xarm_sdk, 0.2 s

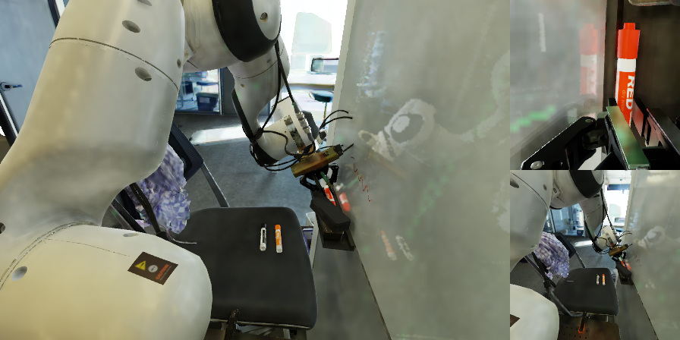R 630 -319 137, 3 -51 -86, -6 86 -51, 17. Camera -119 -180 583, 88 13 -45, 15 -99 1
arm.set_servo_cartesian([630.4, -318.7, 136.8, -149.6, -0.2, -175.8])
arm.set_gripper_position(172)

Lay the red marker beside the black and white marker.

arm.set_servo_cartesian([628.1, -287.2, 184.1, -155.5, 1.8, -182.6])
arm.set_gripper_position(1)
